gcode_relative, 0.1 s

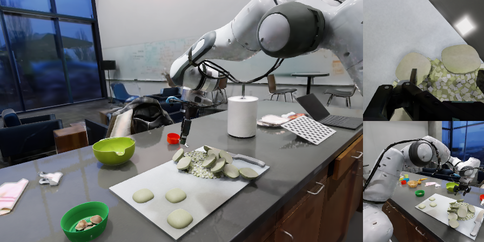R 699 -59 109, 5 30 -95, 75 -64 -16, 81. Camera 51 507 429, 73 -64 -26, -67 -74 -4

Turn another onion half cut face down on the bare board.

G91 G1 X2.2 Y-2.3 Z0.4 A-0.2 B0.1 C-0.4 S81.6
